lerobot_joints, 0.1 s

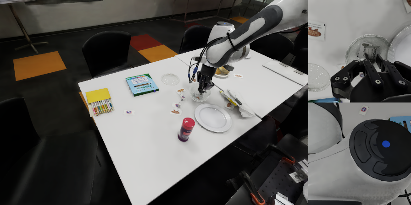R joints -15 38 6 -109 -5 145 -78, 603 -99 60, -3 1 -100, -94 34 4, 26. Camera 256 527 601, 54 -45 -71, -58 -81 7
{"j1.pos": -15.0, "j2.pos": 38.2, "j3.pos": 5.6, "j4.pos": -109.2, "j5.pos": -4.5, "j6.pos": 144.7, "j7.pos": -78.3, "grip.pos": 30}

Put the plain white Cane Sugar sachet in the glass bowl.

{"j1.pos": -14.0, "j2.pos": 40.7, "j3.pos": 4.6, "j4.pos": -109.3, "j5.pos": -5.2, "j6.pos": 149.3, "j7.pos": -76.5, "grip.pos": 6}
